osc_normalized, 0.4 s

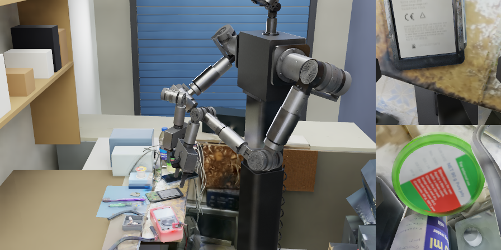R 400 -134 70, 9 -13 -99, 81 59 0, 80. L 450 81 64, 24 -6 -97, -6 -100 5, 80. Camera 990 1676 927, -32 -88 -34, -94 34 0

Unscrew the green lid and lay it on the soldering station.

[0.003, 0.007, -0.089, 0.000, 0.000, 0.000, -1.00, -0.071, -0.038, 0.052, -0.141, -0.246, -0.171, -1.00]
